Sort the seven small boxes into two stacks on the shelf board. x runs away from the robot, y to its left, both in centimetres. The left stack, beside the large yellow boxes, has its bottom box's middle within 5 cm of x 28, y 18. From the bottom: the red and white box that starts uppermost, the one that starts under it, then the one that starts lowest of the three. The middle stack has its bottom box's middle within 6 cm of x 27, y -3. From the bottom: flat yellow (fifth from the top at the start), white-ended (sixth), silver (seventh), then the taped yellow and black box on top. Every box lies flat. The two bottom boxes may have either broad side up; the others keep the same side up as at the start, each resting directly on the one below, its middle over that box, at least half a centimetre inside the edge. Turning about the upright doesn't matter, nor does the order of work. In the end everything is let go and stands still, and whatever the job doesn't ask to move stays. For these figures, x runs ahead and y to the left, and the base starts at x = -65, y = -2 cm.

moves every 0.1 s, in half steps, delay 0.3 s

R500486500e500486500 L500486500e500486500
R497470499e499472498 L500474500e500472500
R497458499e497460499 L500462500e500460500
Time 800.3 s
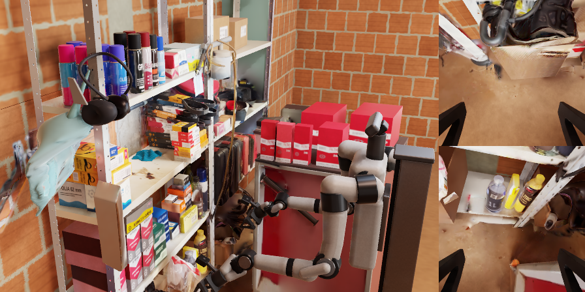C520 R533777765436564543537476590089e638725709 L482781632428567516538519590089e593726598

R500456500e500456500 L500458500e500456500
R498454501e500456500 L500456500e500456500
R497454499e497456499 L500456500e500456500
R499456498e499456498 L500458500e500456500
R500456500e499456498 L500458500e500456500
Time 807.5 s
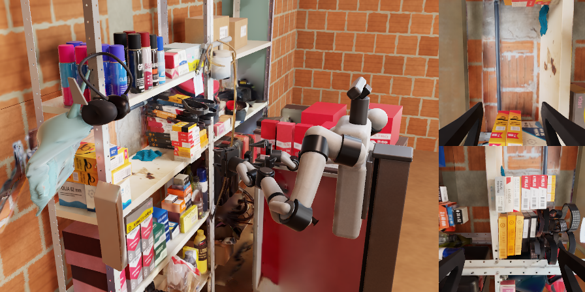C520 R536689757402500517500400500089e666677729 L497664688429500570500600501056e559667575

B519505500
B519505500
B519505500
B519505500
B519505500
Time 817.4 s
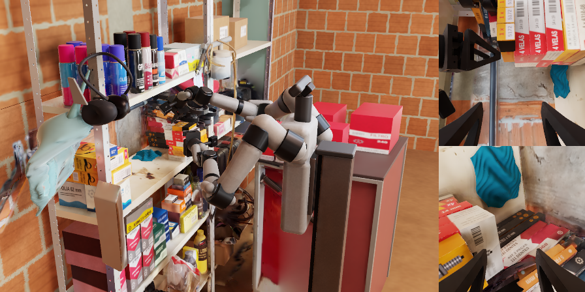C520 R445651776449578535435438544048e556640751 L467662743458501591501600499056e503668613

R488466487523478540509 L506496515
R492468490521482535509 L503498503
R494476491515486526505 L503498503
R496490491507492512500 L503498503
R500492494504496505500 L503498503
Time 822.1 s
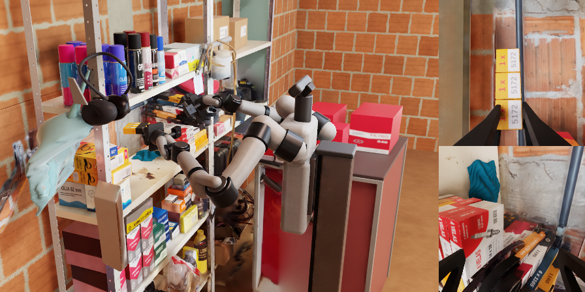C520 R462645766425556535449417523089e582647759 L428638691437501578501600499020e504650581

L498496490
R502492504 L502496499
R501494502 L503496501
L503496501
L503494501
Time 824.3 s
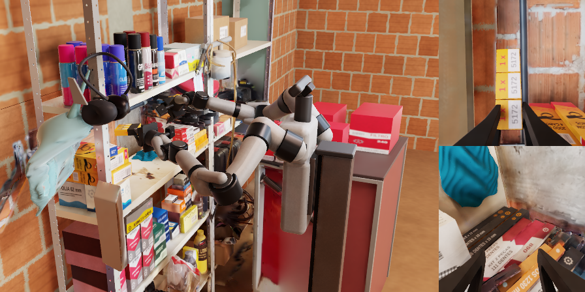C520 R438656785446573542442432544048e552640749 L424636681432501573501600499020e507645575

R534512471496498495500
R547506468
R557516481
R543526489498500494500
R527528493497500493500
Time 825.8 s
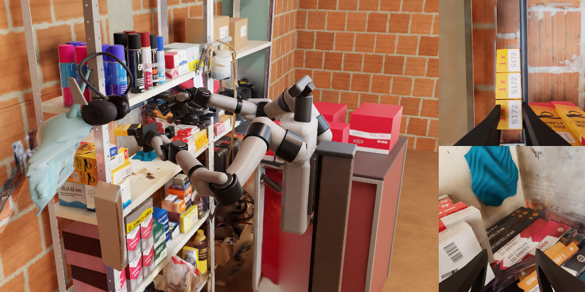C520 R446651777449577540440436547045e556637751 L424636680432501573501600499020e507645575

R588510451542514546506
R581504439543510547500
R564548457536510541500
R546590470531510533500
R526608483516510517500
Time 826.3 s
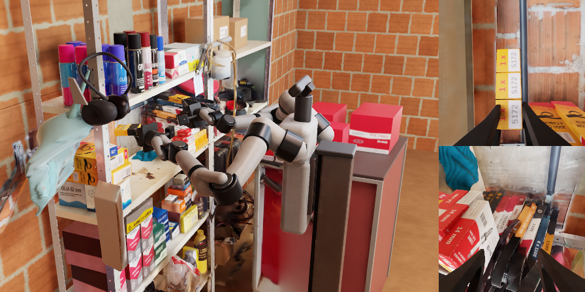C520 R465648762431529567478404519051e571646755 L424636680432501573501600499020e507645575

R511598489506506509500
R500540496504502505500e517570463
R498516494e509534479
R496510495
R497504497
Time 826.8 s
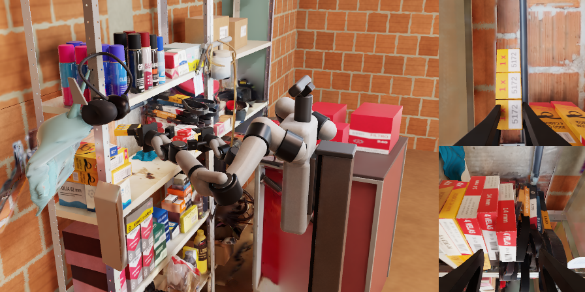C520 R474664757433499574500400499052e577667747 L424636680432501573501600499020e507645575

R497504497
R497504497
R497504497
hold
hold
hold
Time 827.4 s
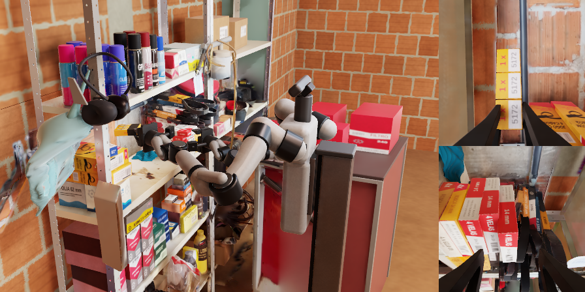C520 R474665756433499574500400499052e578671745 L424636680432501573501600499020e507645575

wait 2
R482498520
R465496542
R461496548
R463500537e488524481
R478502520498500501460e493518483
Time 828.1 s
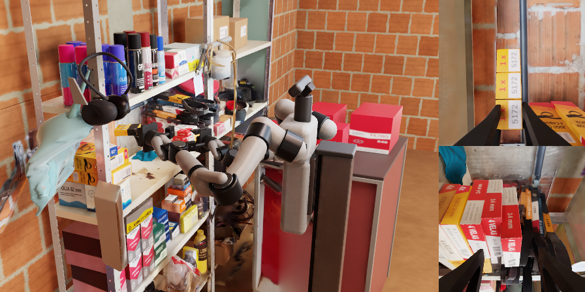C520 R471666759433500574499400499052e577672745 L424636680432501573501600499020e507645575

R494502502498500501460
R500500494500498500470
R500498496501498502488
R499496498501500502489
R500498496500500500489
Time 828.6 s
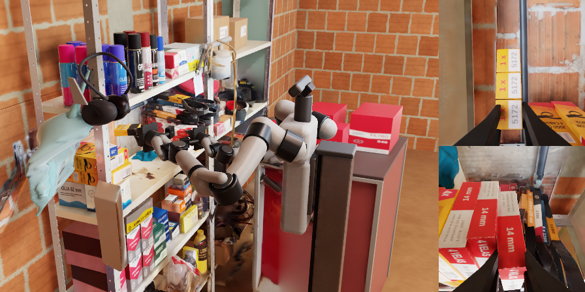C520 R465666766433500575500400500021e575676742 L424636680432501573501600499020e507645575

R494476485500498500490
R489458474500494500490
R470462437501484502490
R459466404502474506490
R448476383502468506490
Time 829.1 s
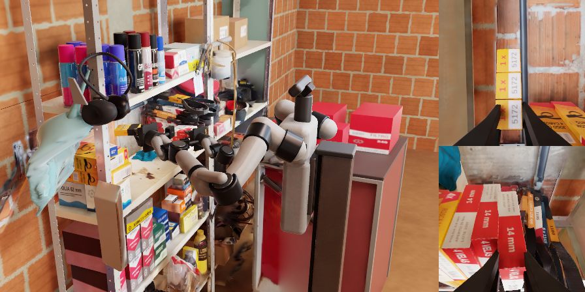C520 R465666765433500574499400500021e575676742 L424636680432501573501600499020e507645575

R442474374503466507490
R444488374503468507490
R448504379503468507490
R452526381502470506490
R454540383500470504490
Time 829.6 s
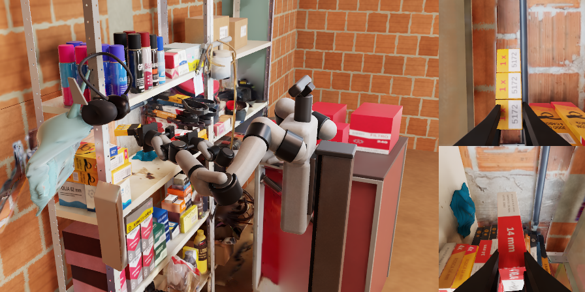C520 R454665738417503555497400502021e569676738 L424636681432501573501600499020e507645575

R455548384499472503490
R457548384499470503490
R457544384500470504490
R457542384500472504490
R458540386500472504490
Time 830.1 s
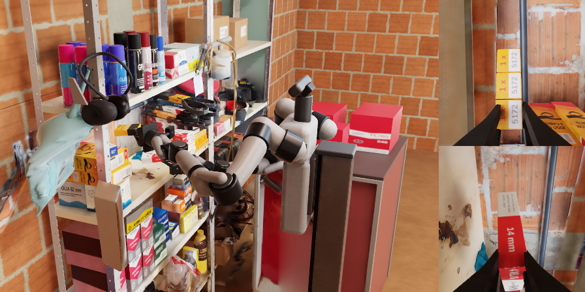C520 R443674712406502534498400500021e564682729 L424636681432501573501600499020e507645575

R458534387500472504490
R468524416500480504490
R476512436498486505490
R487496469498492505490
R495486487498496505490
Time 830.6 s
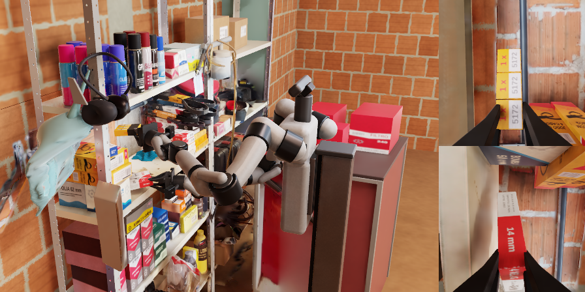C520 R432690682400502507498400499021e556685716 L424636681432501573501600499020e507645575

R498484501
R498484501
R498484501
R498486501
R498488501
R497490499
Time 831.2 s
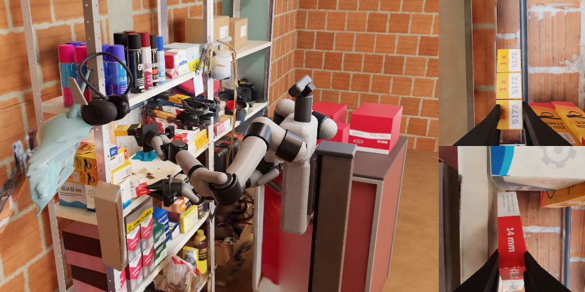C520 R431693675400502502498400500021e554686712 L424636680432501573501600499020e507645575

R497492499
R499492498
R500494500
R500496500
R500496500
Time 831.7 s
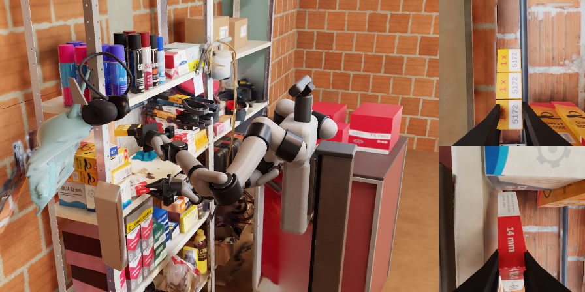C520 R431692675400501502499400500021e554686712 L424636680432501573501600499020e507645575

R500496500
R500496500
R500496500
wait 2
R499508503
R498518505
R499530507
R500538506
R501526502500500496540
R500516500500500496540
R501512497498500496529
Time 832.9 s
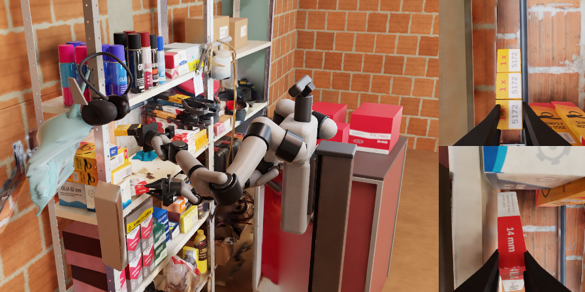C520 R430693676400498501502400500021e553686712 L424636680432501573501600499020e507645575

R502516499498500496508
R502516499
R503516501
R502514499
R528514499
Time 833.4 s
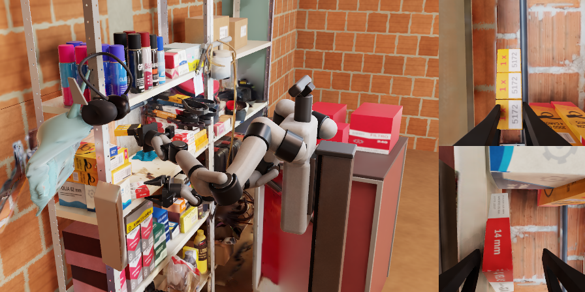C520 R430694676400498501502400500059e554686712 L424636680432501573501600499020e507645575

R552512500
R570500513501502497500
R573500531502506495500
R550470566503510490500
R530448589501512487500
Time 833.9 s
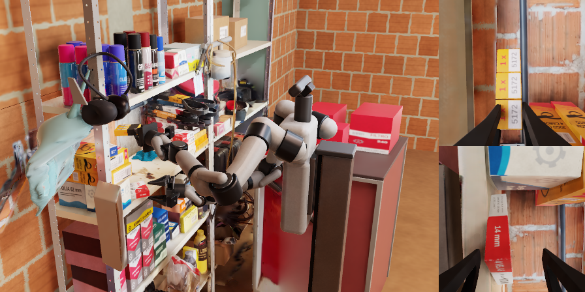C520 R435694675400498501502400502059e557687714 L424636680432501573501600499019e507645575

R517424612502516488506e527464571
R513412622503516490506e523456573
R518416618501516487506
R518420618501516487500
R520420619500516485505
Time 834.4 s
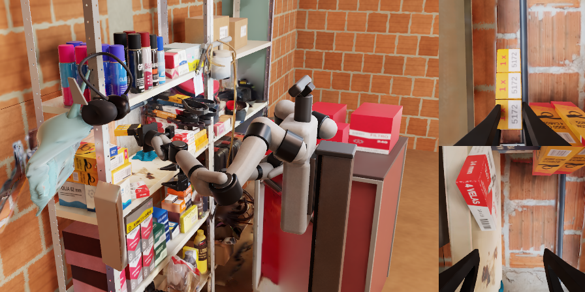C520 R445685690401507508494400503061e567685726 L424636680432501573501600499019e507645575

R524426624500516483500
R531436625497516477507
R535446628494516474506
R539458629492518469510
R544464629493518466507e540402557
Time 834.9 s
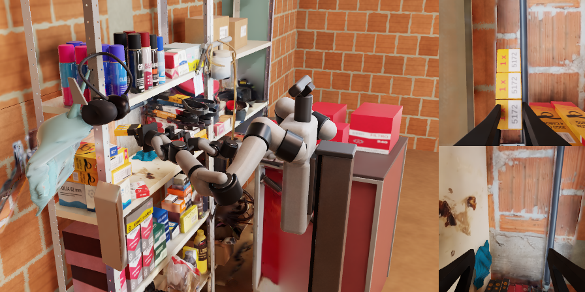C520 R449665722405521522479402507070e573670744 L424636680432501573501600499019e507645575

R546468624491516467509e539400549
R545462626494516470506
R534472594497512476507
R524486570496508480500
R514498535497504488500
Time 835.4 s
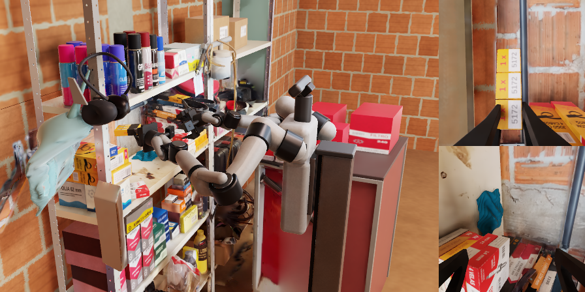C520 R459655754418548531457412520084e581652757 L424636680432501573501600499019e507645575

R508498519500504496500
R503502501
hold
R502496504
R502496504
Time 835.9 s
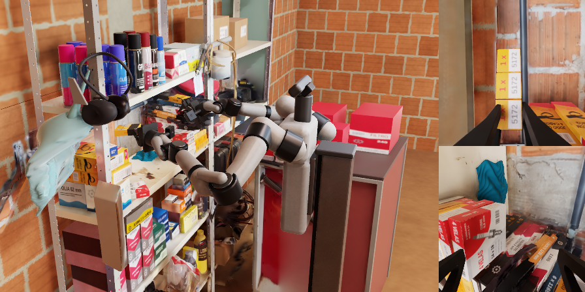C520 R463652766425556534449417524089e584644760 L424636681432501573501600499019e507645575

R502496504
R502498504
hold
hold
hold
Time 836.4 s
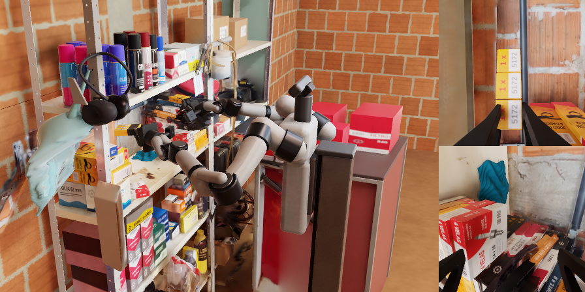C520 R463652765425557534449418524089e584644760 L424636681432501573501600499019e507645575

R484504513498504496494
R464510523497506493494
R431512537492512490481
R408510540491512489485
R396510541488514487477
R391506536488512487486
R410516522488508486486
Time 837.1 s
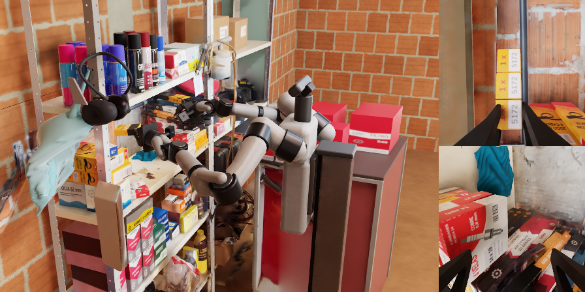C520 R456657775434564539444423531071e574644757 L424636681432501573501600499019e507645575

R428526508488504486494
R455540495487500484500
R475548486485498485500
R507526475491496493500
R531506466
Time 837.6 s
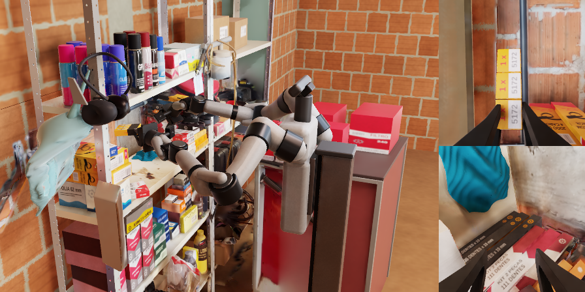C520 R437665786449576540438435545046e550640747 L424636681432501573501600499019e507645575

R550502463
R559516476
R546524486
R526526489498500494500
R512510493496500495500
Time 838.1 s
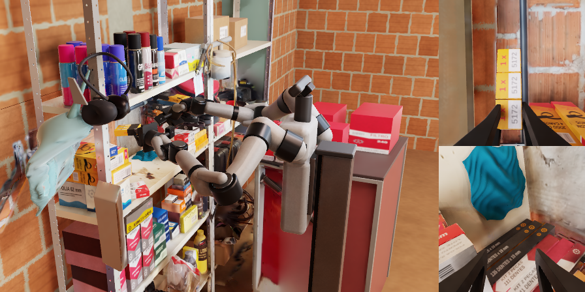C520 R441667779450579536436438546045e552641748 L424636680432501573501600499019e507645575

R508496493496500495500
R504484494496500495500
R500472496
R503452492502500504500
R511438489505500507500
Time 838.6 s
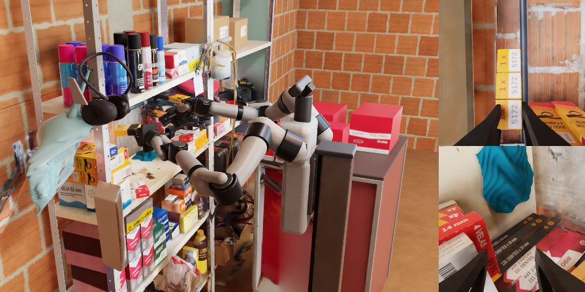C520 R445666778452580536435440547045e556641751 L424636680432501573501600499019e507645575

R540452466521504526500
R566472445537508543500
R581506435543508547505
R590528444539512543505e565538510
R586510446541514548506e548538500
